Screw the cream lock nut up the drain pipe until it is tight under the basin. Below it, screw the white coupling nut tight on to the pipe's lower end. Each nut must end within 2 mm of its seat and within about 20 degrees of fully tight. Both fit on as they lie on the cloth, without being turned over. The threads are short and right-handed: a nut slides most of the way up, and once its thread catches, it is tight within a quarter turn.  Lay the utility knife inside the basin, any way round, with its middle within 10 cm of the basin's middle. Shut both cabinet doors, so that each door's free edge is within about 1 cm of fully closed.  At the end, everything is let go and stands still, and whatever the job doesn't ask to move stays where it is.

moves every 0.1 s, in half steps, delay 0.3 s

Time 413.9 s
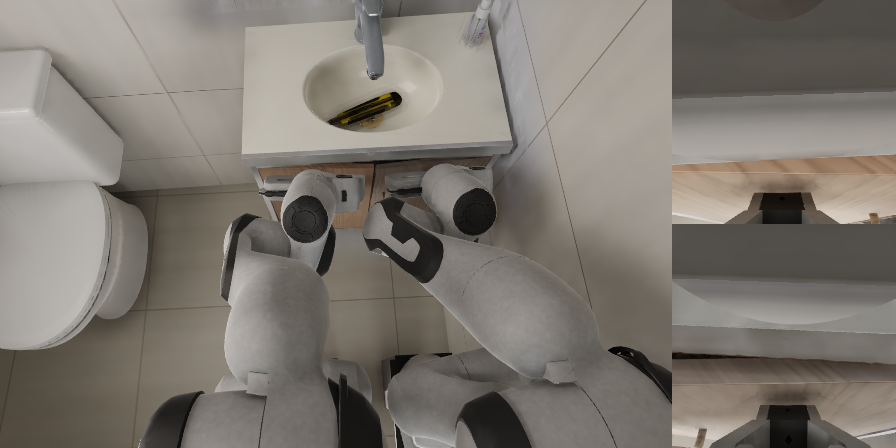C571 R546711352494579561600500509000e554609235 L487711349501579561600499500000e484609232

hold
hold
hold
hold
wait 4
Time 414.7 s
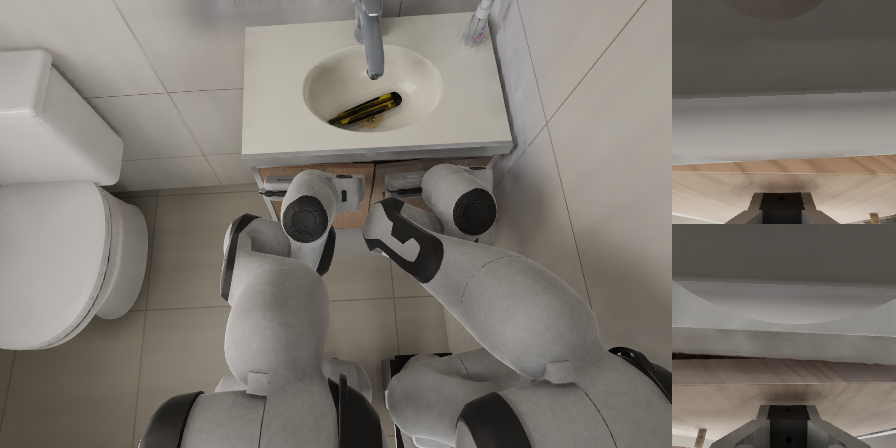C571 R546711352494579561600500509000e554609235 L487711349501579561600500500000e484609232

hold
R500502502 L501500504
R501502506 L502500511
R500502510 L501500515
R499502514 L500500516
R498502518 L500502518
R497502522 L500504520
R500500500 L500500500
R500500500
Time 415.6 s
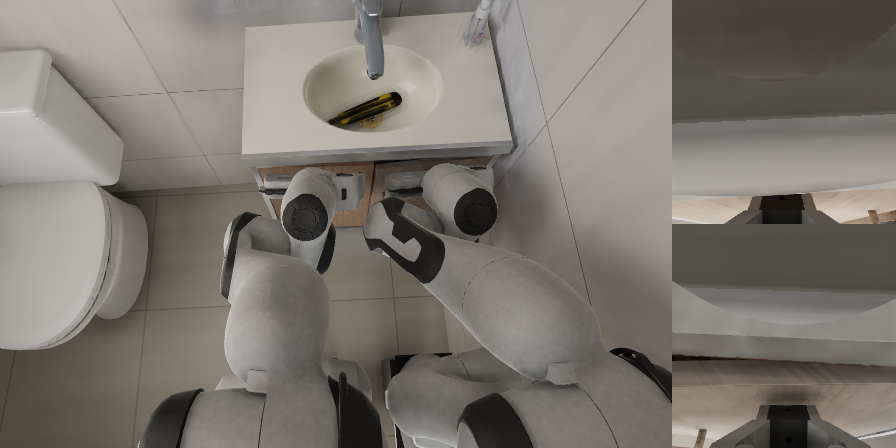C571 R546711352494579562600500509000e554609235 L487711350501579562600500500000e484609233

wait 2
R499500504
R500500508
R501500513
R500500516
R500500520
R501502525
R500502527
R500504529
R501506531
